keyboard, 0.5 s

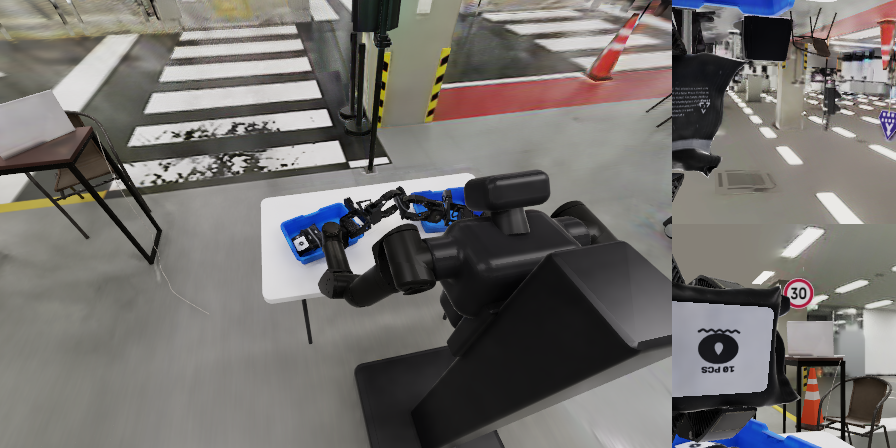R 264 831 837, -98 -3 22, -2 100 2, 72. L 258 831 881, 84 -13 53, -13 -99 -3, 72. Camera 1059, 0 75 67, 100 0 0

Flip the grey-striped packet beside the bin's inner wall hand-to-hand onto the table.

R> d2 f9 w10 i1 l5 x14 L> a64 f14 s29 k3 q1 j6 z5
